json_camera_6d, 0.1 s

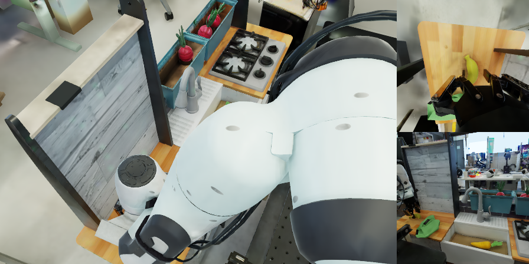R -151 249 843, -12 53 84, -93 -35 9, 53. Camera 857, 0 -58 -81
{"arm": {"position": [-0.151, 0.249, 0.843], "rotation": [-0.347, 0.772, -0.533, -0.930, -0.355, 0.092], "gripper": 0.053}}

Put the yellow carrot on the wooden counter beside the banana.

{"arm": {"position": [-0.147, 0.249, 0.843], "rotation": [-0.345, 0.773, -0.533, -0.932, -0.349, 0.098], "gripper": 0.053}}
